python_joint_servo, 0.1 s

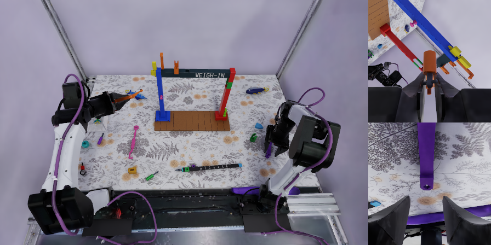R joints -20 98 61 -58 0 3, 224 -386 49, -6 2 -100, -38 -92 1, 46. L joints 9 65 63 -38 33 -101, 327 234 299, 73 -45 -52, 67 26 70, 12. Camera -199 42 899, 57 -4 -82, -3 -100 2
right.servo_j([-0.350, 1.705, 1.072, -1.005, 0.002, 0.045])
right.gripper.move(0.046)
left.servo_j([0.152, 1.136, 1.108, -0.659, 0.579, -1.764])
left.gripper.move(0.012)

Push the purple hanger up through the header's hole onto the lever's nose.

right.servo_j([-0.350, 1.747, 1.046, -0.940, 0.001, 0.045])
left.gripper.move(0.000)
